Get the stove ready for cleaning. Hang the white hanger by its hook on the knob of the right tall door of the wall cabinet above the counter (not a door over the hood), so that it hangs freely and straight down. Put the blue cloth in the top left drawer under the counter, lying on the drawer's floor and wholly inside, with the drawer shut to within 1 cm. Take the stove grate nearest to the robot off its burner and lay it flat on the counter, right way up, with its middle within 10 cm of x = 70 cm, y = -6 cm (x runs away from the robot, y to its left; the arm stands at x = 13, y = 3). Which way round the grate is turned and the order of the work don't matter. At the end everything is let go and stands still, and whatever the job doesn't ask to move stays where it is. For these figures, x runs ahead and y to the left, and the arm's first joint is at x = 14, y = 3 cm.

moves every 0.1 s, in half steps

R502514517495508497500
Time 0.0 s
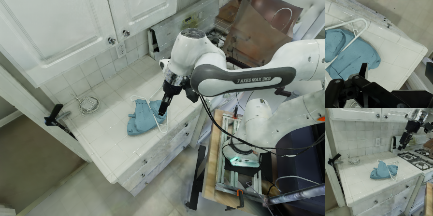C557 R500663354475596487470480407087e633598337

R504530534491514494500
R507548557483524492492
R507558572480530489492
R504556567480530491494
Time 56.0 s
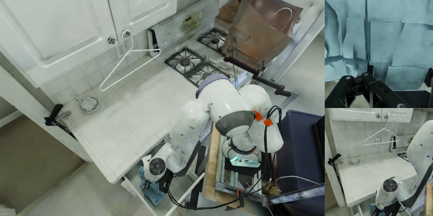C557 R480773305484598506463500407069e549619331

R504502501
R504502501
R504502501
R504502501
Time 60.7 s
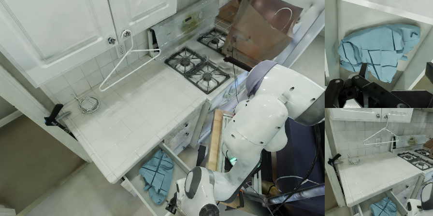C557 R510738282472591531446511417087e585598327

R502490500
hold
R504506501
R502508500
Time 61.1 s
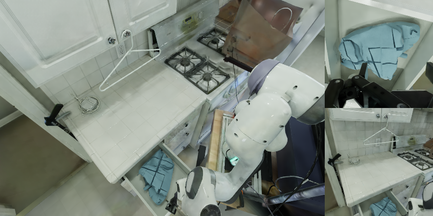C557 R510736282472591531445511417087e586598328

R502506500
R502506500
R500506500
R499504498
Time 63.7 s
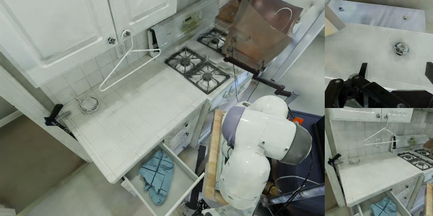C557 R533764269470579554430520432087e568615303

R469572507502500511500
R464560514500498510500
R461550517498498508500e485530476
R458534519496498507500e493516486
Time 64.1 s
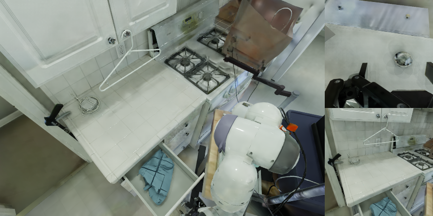C557 R529773273470577556429521433087e563621300

R454520520496498507500
R454508520494496507500
R455504522494496507500
R457504524495496505500
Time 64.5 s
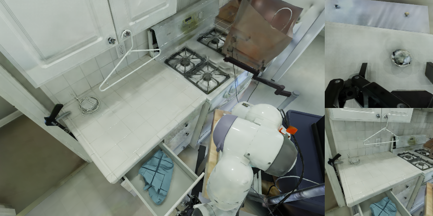C557 R525775276470578555429520433087e563622299

R452502536497496505500
R445500548499496506500
R441500558
R432498568
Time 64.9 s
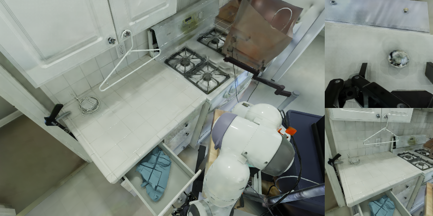C557 R520775280468577555429519432087e561622301

R426498577
R419496585e488486534
R417494589e487486536
R424490584
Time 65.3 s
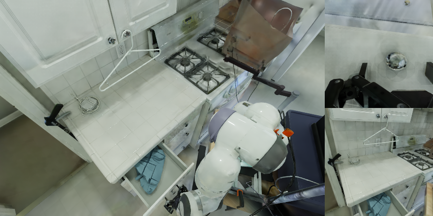C557 R509777289468577555429519433087e559622303

R426488585
R428488583
R433488578
R431488580
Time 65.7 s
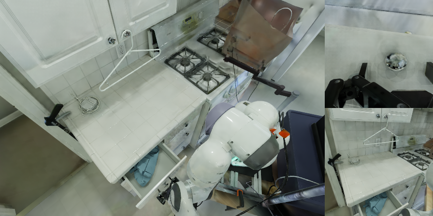C557 R500777299468577555429519432087e556622307

R429488581
R430488578
R427488581
R422488584
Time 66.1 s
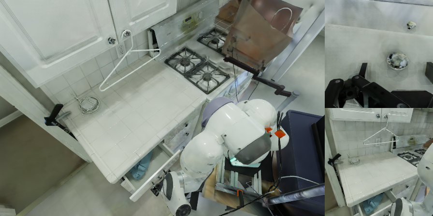C557 R492776308468577555429519432087e553622311

R425490579
R421492579
R418494581
R424498574
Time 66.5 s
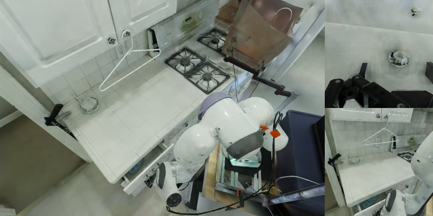C557 R482775319468578555429519432087e550622315

R430500569
R436500559
R449502547
R456502539
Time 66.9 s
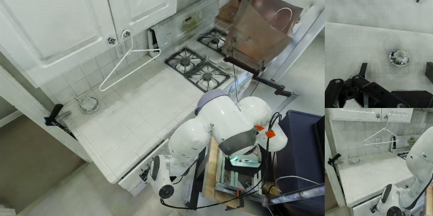C557 R475775327469577555428519433087e548624318

R461502534
R464502530
R470502523
R472502524
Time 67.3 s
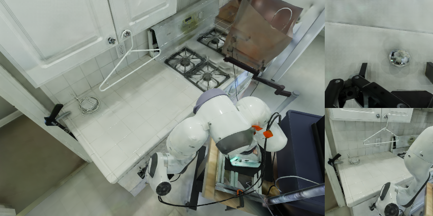C557 R473775329469577555428519433087e547624319

R472502522
R470502523
R469502525
R469502525
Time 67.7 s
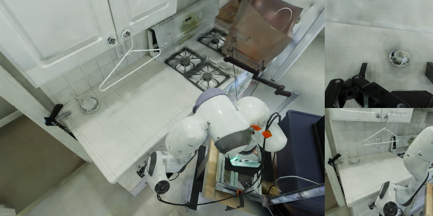C557 R471775331469577555428519433087e546625320

R472502520
R477502517
R480502514
R483502510
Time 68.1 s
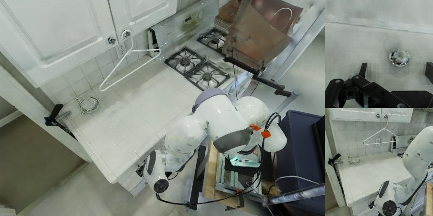C557 R470775332469577555428519433087e546625320

R483502510
R485502513
R485500513
R486498515
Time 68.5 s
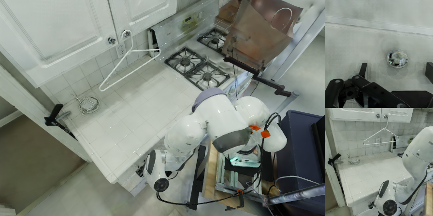C557 R470775331468578553430518431087e546625321

R486498515
R486496515
R488496516
R488496516
R488496516
R498478500
R511458482
R527430463501502502500
R546404445
R574378456502510500492
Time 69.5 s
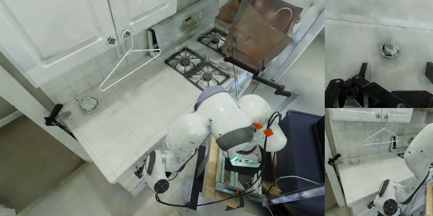C557 R468769328466578552429515431086e549622322

R604364472500516498492
R598394487501516496485
R607390516499520498491
R615388536499526498493
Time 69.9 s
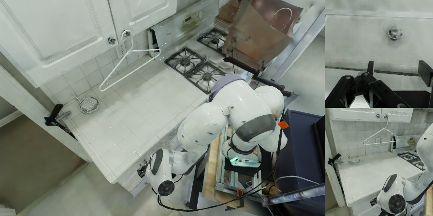C557 R475755326468578554424513436070e560611325

R625378551497530497490
R605402540499524496490
R608396545497524497492
R616398555495528497490
